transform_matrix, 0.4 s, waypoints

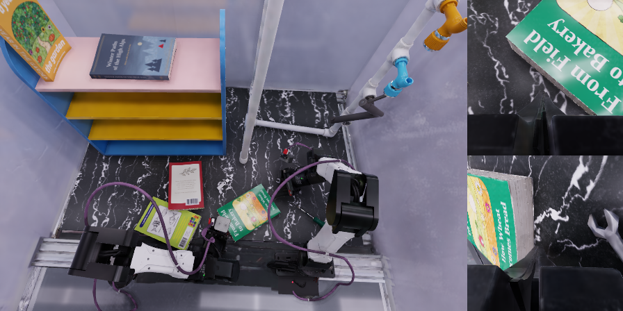R 243 -211 18, -4 78 -63, 38 -57 -73, 0. L 106 -9 19, 84 -22 -49, -25 -97 0, 0. Camera -28 -41 903, 44 0 -90, 4 -100 2
right matrix: 0.923 0.383 -0.038 0.243 0.268 -0.570 0.777 -0.211 0.276 -0.727 -0.628 0.018; gripper: 0.000
left matrix: 0.472 -0.252 0.845 0.106 -0.124 -0.968 -0.220 -0.009 0.873 -0.001 -0.488 0.019; gripper: 0.000

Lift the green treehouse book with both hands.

right matrix: 0.930 0.367 -0.031 0.239 0.252 -0.571 0.782 -0.202 0.269 -0.734 -0.623 0.017
left matrix: 0.491 -0.261 0.831 0.109 -0.129 -0.965 -0.227 -0.017 0.861 0.004 -0.508 0.022
